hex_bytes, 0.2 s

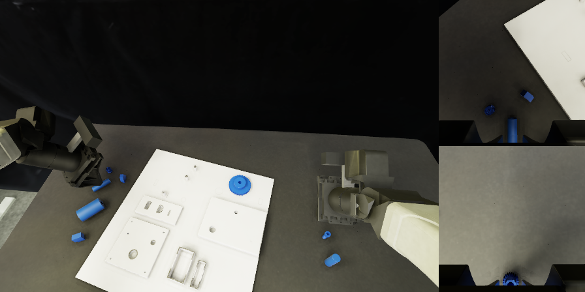R 249 545 211, 4 87 49, 100 1 -10, 30. L -359 529 313, 40 86 32, 63 0 -78, 26. Camera 569, -2 78 63, 100 3 0

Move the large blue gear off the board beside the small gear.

8507FC7808008008009B0800800800800800800A63
